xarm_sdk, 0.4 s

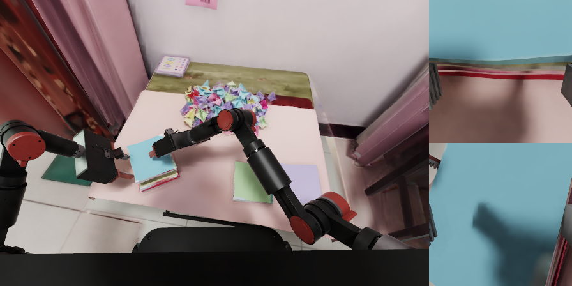R 473 162 100, 16 68 -71, 59 -65 -49, 70. L 431 279 73, 19 -44 -88, -92 -40 0, 70. Base. Head 0 56. Camera 111 -3 673, 57 -1 -82, -1 -100 0
right.set_servo_cartesian([472.9, 161.8, 100.0, -145.6, -30.3, 23.1])
right.set_gripper_position(850)
left.set_servo_cartesian([431.4, 278.6, 73.1, 179.7, -28.4, -66.4])
left.set_gripper_position(850)
base.move(0.0, 0.0, 0.0)
head.move(-0.1, 56.1)

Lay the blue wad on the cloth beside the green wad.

right.set_servo_cartesian([468.6, 156.4, 100.6, -145.3, -30.4, 21.4])
left.set_servo_cartesian([431.6, 269.6, 73.9, 179.7, -28.5, -68.0])
head.move(0.0, 56.0)
